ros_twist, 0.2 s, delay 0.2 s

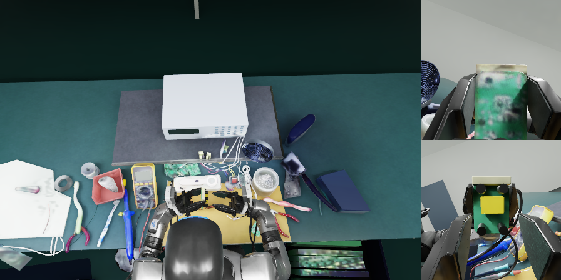R 210 -47 211, 15 92 35, 94 -2 -35, 41. L 218 -6 236, 18 -82 53, -94 2 35, 42. Camera 22 -18 1067, 43 -2 -90, -4 -100 0

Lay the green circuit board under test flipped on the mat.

right_twist: {linear: {x: 0.002, y: 0.017, z: 0.005}, angular: {x: 0.00, y: 0.00, z: 0.00}}
right_gripper: {position: 0.040}
left_twist: {linear: {x: 0.000, y: 0.000, z: 0.000}, angular: {x: 0.00, y: 0.00, z: 0.00}}
left_gripper: {position: 0.000}
